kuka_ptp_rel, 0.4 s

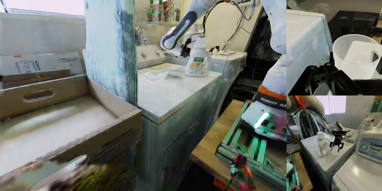R joints -20 38 8 -91 -45 71 -26, 418 -294 82, -82 -46 -35, -46 89 -8, 63. Camera 49 639 247, 66 -59 -46, -67 -74 -1

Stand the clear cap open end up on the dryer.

PTP_REL {A1 -0.15, A2 2.44, A3 -0.02, A4 1.01, A5 0.50, A6 0.53, A7 0.04}
GRIP(22.9)
